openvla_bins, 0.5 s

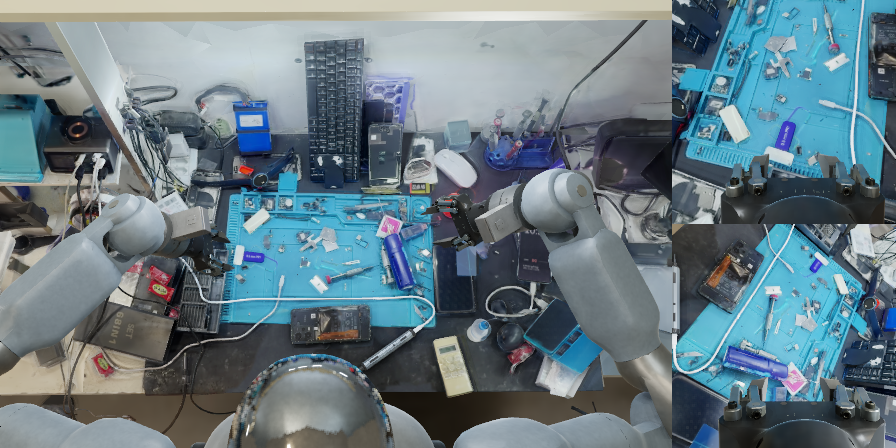R 180 8 1168, -51 14 85, -41 -91 -9, 57. L -218 63 1249, 36 21 91, 20 94 -29, 55. Camera 1269, 1 -38 -93

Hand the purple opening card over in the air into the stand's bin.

126 121 128 127 141 76 108 139 123 147 118 125 161 105
